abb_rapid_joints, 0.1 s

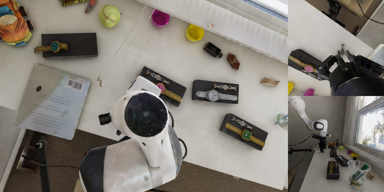R joints 25 -12 2 -143 0 132 3, 401 205 16, 0 0 -100, -41 91 0, 33. Camera 388 282 709, 11 -19 -98, 19 -96 21
MoveAbsJ [24.8,-11.5,2.4,-142.9,-0.2,132.4,3.4], vmax, fine, tool0;
g_MoveTo 32.5;

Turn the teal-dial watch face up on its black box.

MoveAbsJ [24.3,-12.2,4.1,-137.4,0.6,126.0,12.9], vmax, fine, tool0;
g_MoveTo 31.8;
